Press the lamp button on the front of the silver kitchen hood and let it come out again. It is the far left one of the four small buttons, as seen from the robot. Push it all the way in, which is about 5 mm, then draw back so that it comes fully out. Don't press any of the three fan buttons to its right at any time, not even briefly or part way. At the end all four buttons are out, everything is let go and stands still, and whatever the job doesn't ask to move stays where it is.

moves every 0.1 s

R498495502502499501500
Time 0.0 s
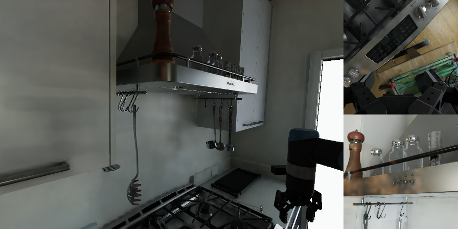C505 R602597382501600500600499507085

R496490503504498502500
R490475507510496505487
R485461510516494507487
R479447514521492510476
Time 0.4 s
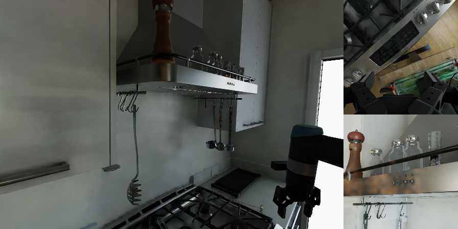C505 R600592384497600507599502510081

R476437516525490512476
R473431518528489513472
R472428518529488513478
R471426518530488514473
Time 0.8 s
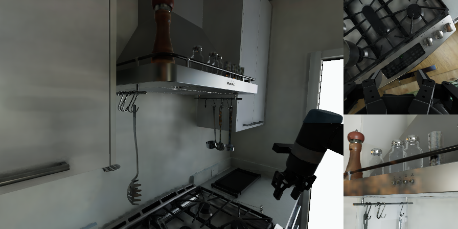C505 R594576388486595528598509520058

R471425518530488514478
R471425518530488514473
R471424518530488514479
R471424518530488514473
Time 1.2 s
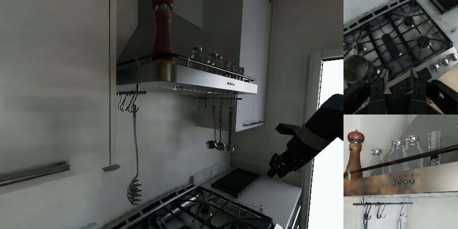C505 R587559393472583548594514532036

R471424518530488514478
R472424518530488514473
R472424517530488514478
R472424517530488513478
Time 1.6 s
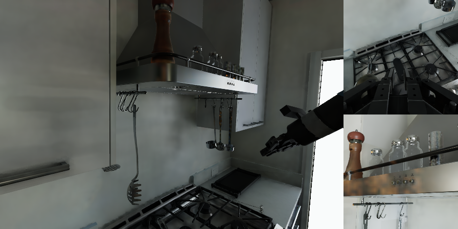C505 R580540398457564563588515545014

R472424517530488513483
R472424518529488513489
R472425518529488513494
R472425518529488514500
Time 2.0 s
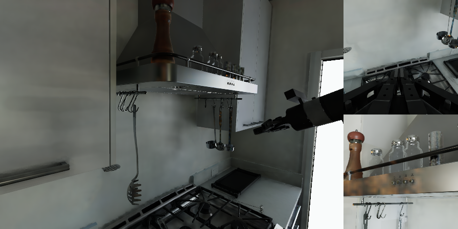C505 R574522402444542572582512557001

R472425518530488514500
R474429518528489513500
R475432517527490512500
R479442515523491511499
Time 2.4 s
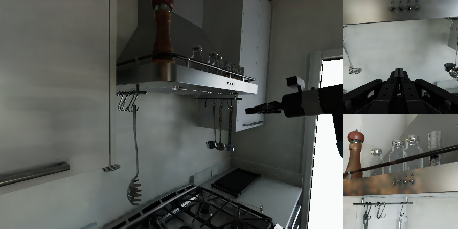C505 R567504406434518573575506566001

R482450513520492509499
R486462509515494507499
R490473507511496505499
R493483505507497503499
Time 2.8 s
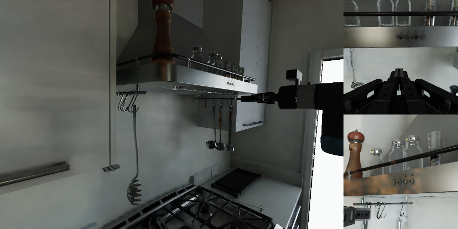C505 R563494408429503571571501571001

R496491504504498502499
R498496503
R499499502
hold
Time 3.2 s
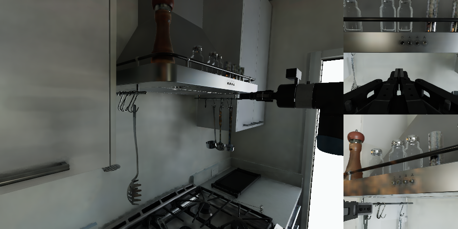C505 R563492409428500570570500572001

hold
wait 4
R496492505
R492484510
R487474516
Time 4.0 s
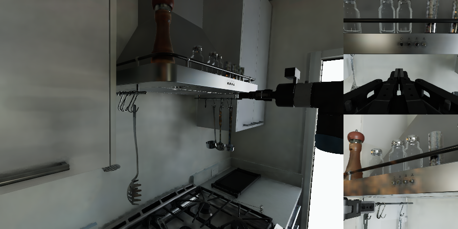C505 R562491410428500570570500572001

R483466521
R482466521
R482467519
R486474515
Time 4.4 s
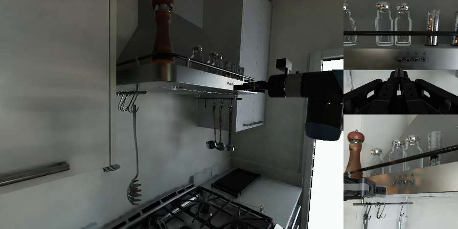C505 R558483415428500570570500572001

R489481510
R493488506
R495493503
R497496501
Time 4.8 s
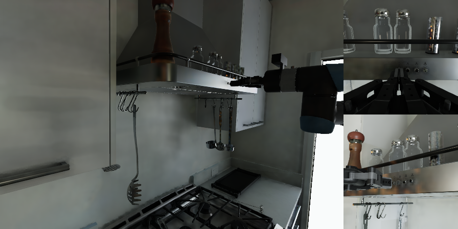C505 R556479417428500570570500572001

R498498500
hold
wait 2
R498500499
R498500499500501500499
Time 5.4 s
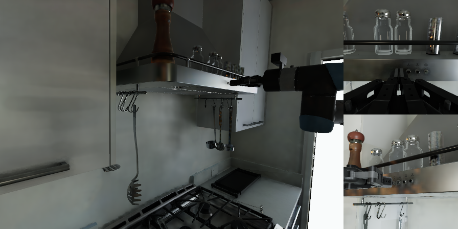C505 R556479417428500570570500572001

R497500499
R498500500
R498500501
R498500501
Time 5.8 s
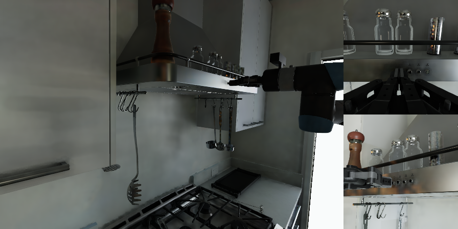C505 R555479417429500570570500571001

R498500502
R498500502
R498499503
R498499503
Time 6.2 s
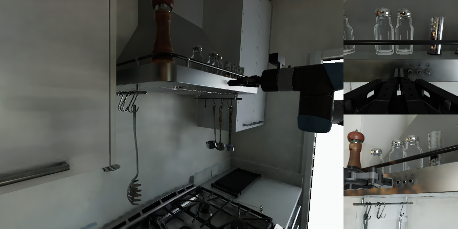C505 R554479418429500570570500571001

R498499502
R498499502
R499499502
hold
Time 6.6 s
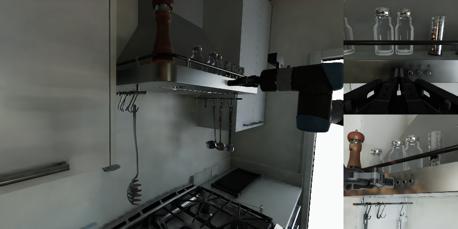C505 R554479418429500570570500571001

R499499501
R499500501
hold
R499500501
hold
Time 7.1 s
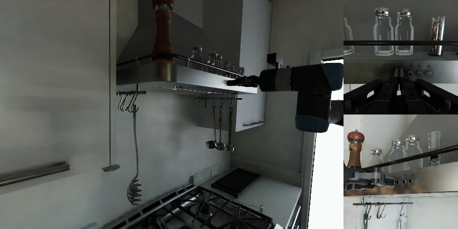C505 R554479419429500570570500571001

R499500501
hold
R499500501
hold
R500500500
hold
R501500499
hold
R502500498
R503500498
R503500498
R506500495
R509500493
R514491487
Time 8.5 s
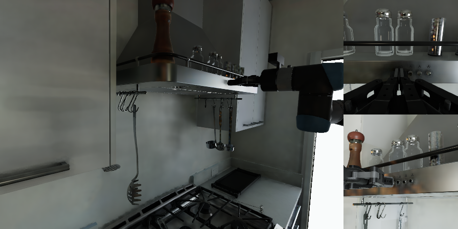C505 R554478418429500570570500571001

R519483483
R522474480500500500540
R523467478500500500540
R522466479500500500540
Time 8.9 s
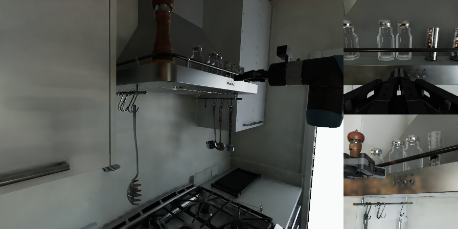C505 R559473413429500570570500571005

R520466480500500500540
R517472484500500500540
R513478487500500500540
R509485491500500500540
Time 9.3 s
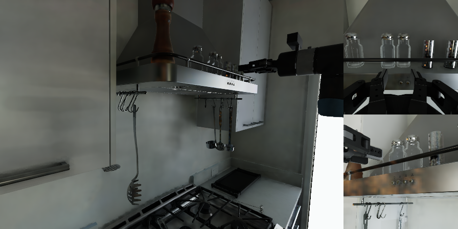C505 R563466410429500570570500571043

R506491494500500500540
R504495497500500500540
R503497498500501500529
R502498499500501500516
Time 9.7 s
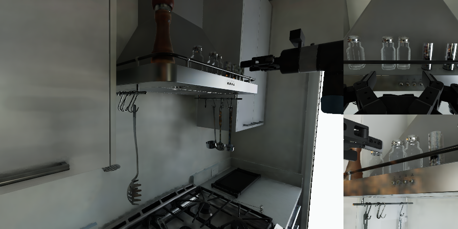C505 R563465409429500570570500571081

R502499499500501500506
R502499499
hold
hold
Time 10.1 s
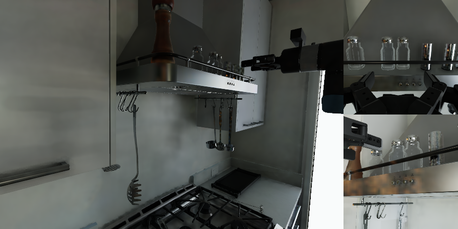C505 R564464409429500571571500571085

hold
hold
hold
hold
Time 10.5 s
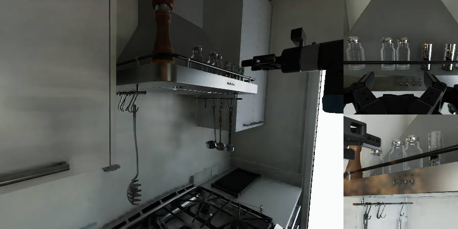C505 R564464408429500571571500571085

hold
hold
hold
hold
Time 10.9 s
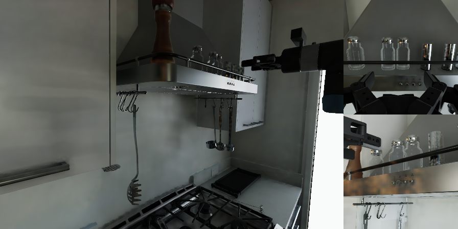C505 R564464408429500571571500571085

hold
hold
hold
hold
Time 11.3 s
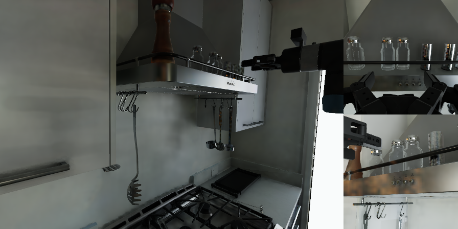C505 R564464408429500571571500571085

done
